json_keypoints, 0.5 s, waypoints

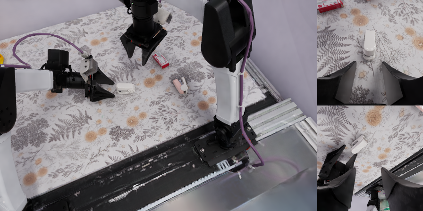R 322 -142 162, 1 1 -100, -85 -52 -1, 51. L 339 -30 26, -28 -92 -27, -96 29 1, 52. Camera -124 -12 690, 43 -19 -88, -41 -91 0
{"right": {"points": [321.3, -142.6, 281.5, 352.5, -123.0, 161.9, 291.7, -160.6, 161.2]}, "left": {"points": [373.3, 80.6, 58.4, 305.0, -19.4, 26.6, 373.9, -40.3, 25.7]}}

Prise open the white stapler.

{"right": {"points": [321.3, -142.6, 281.7, 352.4, -123.1, 162.0, 291.7, -160.5, 161.4]}, "left": {"points": [367.8, 54.7, 50.3, 297.3, -44.2, 20.3, 364.9, -66.7, 19.9]}}
